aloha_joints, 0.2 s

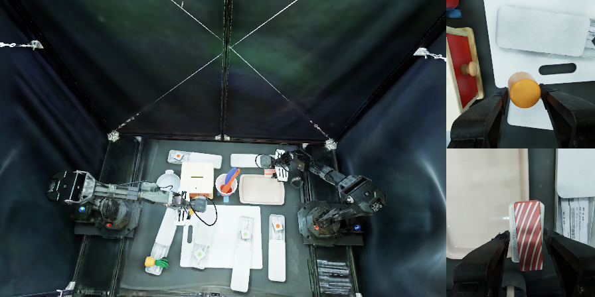R joints -56 -5 41 18 46 -66, 224 -254 74, 0 26 -96, 100 0 0, 37. L joints 1 -9 32 0 50 2, 10 126 132, 0 -28 -96, -100 1 0, 36. Camera -212 -6 1234, 43 0 -90, 3 -100 2
[0.026, -0.159, 0.556, -0.003, 0.867, 0.030, 0.58, -0.972, -0.087, 0.709, 0.317, 0.810, -1.155, 0.59]

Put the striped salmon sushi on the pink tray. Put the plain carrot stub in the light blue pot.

[0.062, -0.251, 0.661, -0.018, 0.868, 0.088, 0.34, -0.935, -0.114, 0.739, 0.312, 0.792, -1.117, 0.41]
